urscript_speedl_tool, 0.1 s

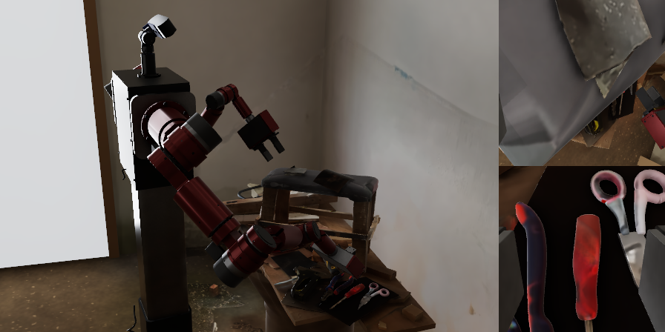R 318 885 1466, 51 73 45, 63 4 -78, 45. L 91 627 1857, 58 77 -28, 54 -62 -56, 63. Camera 997, 0 34 94, 100 0 0

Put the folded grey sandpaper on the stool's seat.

halt
